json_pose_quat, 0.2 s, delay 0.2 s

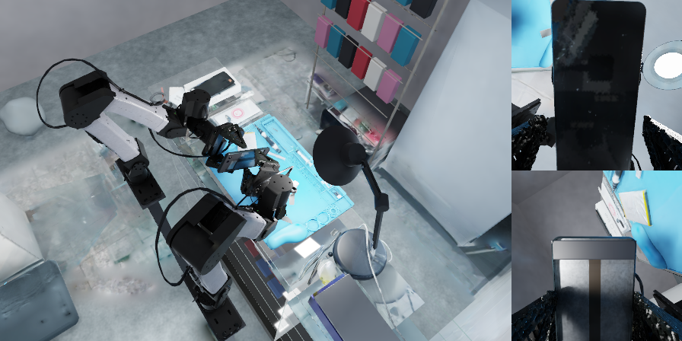R 285 -1 141, 27 95 -16, -52 0 -86, 74. L 246 24 163, 23 -96 -14, 51 0 86, 93. Camera -39 -493 1038, 30 44 -85, 83 -56 0
{"right": {"position": [0.285, -0.001, 0.141], "rotation": [0.642, -0.703, 0.295, 0.079], "gripper": 0.074}, "left": {"position": [0.246, 0.024, 0.163], "rotation": [0.651, 0.701, 0.275, -0.093], "gripper": 0.093}}

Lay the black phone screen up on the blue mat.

{"right": {"position": [0.285, -0.001, 0.142], "rotation": [0.643, -0.703, 0.294, 0.079], "gripper": 0.058}, "left": {"position": [0.247, 0.023, 0.164], "rotation": [0.653, 0.701, 0.273, -0.091], "gripper": 0.094}}
